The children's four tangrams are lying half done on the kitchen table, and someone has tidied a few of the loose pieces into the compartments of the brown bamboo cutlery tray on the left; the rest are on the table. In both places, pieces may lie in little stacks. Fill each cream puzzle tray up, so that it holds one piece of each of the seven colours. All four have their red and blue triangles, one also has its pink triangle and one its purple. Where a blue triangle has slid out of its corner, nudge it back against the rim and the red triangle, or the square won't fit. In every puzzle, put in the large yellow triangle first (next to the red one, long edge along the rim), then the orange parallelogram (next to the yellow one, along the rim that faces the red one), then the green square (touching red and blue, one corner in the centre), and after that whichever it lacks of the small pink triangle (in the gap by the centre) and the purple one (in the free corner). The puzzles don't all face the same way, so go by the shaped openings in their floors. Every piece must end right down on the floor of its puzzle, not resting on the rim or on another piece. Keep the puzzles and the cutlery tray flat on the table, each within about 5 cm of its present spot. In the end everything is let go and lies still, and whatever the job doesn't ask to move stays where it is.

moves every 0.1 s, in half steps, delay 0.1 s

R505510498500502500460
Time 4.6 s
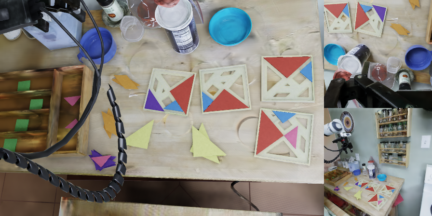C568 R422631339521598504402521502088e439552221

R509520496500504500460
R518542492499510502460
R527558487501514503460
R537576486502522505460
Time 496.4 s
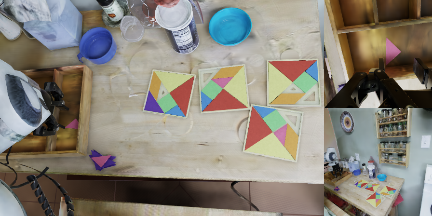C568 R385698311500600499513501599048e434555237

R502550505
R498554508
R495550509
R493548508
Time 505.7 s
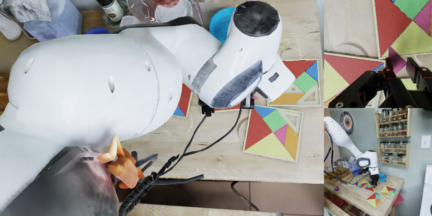C568 R508703321497600501509500600028e451561254

R588516522
R598518521498500495490
R596518520498500495490
R580516520498500495490
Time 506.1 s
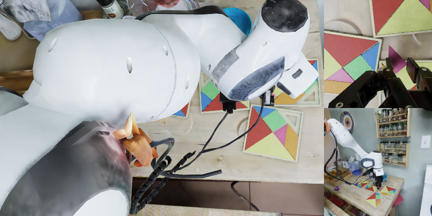C568 R519704322497600501508499600028e453564260

R572516518497498494490
R563516518
R557516517
R548514517
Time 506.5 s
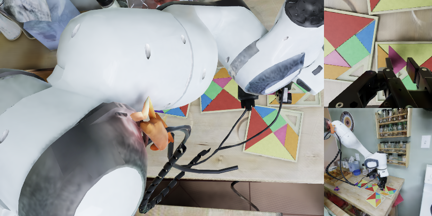C568 R528706323498600500508500600028e456568265

R543514514
R538514514
R536514513
R535514512
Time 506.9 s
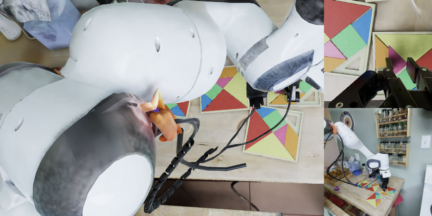C568 R532707324498600500508500600028e457570268

R531514510
R527516510
R524518511
R519516510
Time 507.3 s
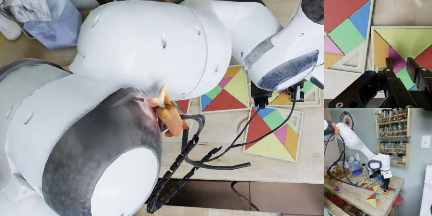C568 R534708324498600500508500600028e458571269

R519512510
R519510508
R519508508
R519506508
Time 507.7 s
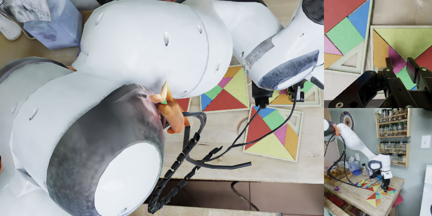C568 R534709324498600500508500600028e459572270

R518506509
R514506508
R511506506
R507504504
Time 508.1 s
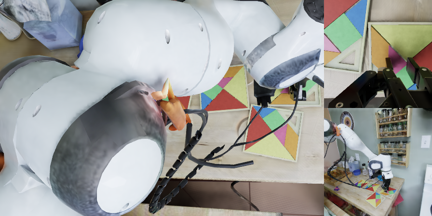C568 R535710325499600499508501600028e459573271

R504502502
hold
hold
hold
